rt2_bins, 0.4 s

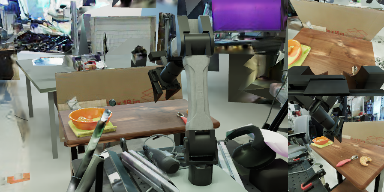R 498 -60 96, 68 21 -70, 30 -96 1, 52. Camera -768 369 501, 92 -26 -28, -27 -96 0

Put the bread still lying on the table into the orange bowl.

0 127 91 125 125 133 127 72
